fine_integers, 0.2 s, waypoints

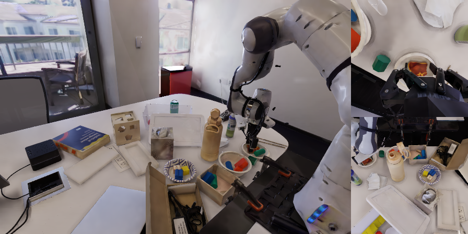R 381 -354 21, 0 0 -100, 64 -77 -1, 74. Camera 36 535 641, 66 -59 -46, -66 -75 4
38054,-35396,2144,-29484,-10704,24,7448

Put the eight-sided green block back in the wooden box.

38006,-35332,3486,-29472,-10699,23,8168
